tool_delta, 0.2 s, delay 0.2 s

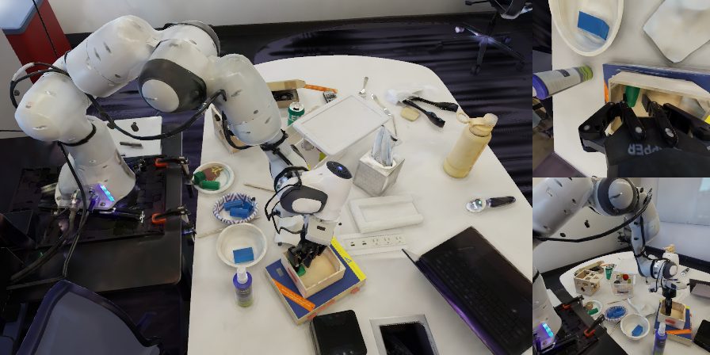R 102 1015 498, -22 94 -25, 81 32 49, 38. Camera 1087, 0 78 63, 100 0 0

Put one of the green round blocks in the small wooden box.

R501497496500500500501
